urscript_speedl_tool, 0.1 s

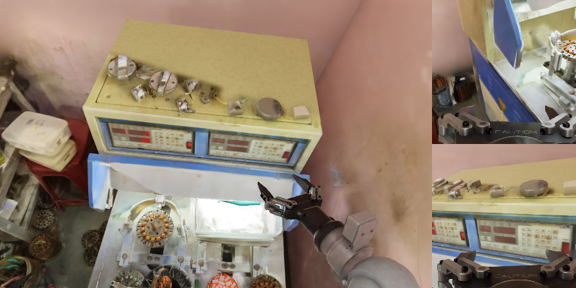R 186 563 265, -36 42 83, 93 17 31, 101. L -471 790 108, 45 57 69, 83 3 -56, 101. Camera 979, 6 84 54, 100 -7 0

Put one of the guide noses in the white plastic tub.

speedl(in_tool([0.092, -0.009, 0.021, -0.53, -0.16, -0.04]), a=5) # right
rq_move(0) # right
speedl(in_tool([0.000, 0.000, 0.000, 0.00, 0.00, 0.00]), a=5) # left
rq_move(0) # left
